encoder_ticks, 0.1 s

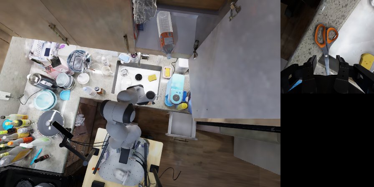R joints 38 22 -46 -153 59 167 125, 377 -147 105, 7 -7 -99, 80 60 1, 43. Camera 162 -82 1532, 17 4 -99, 21 -98 0
2485,2295,1526,309,2720,3943,3474,43

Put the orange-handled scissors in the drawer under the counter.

2485,2325,1520,334,2709,3925,3488,43
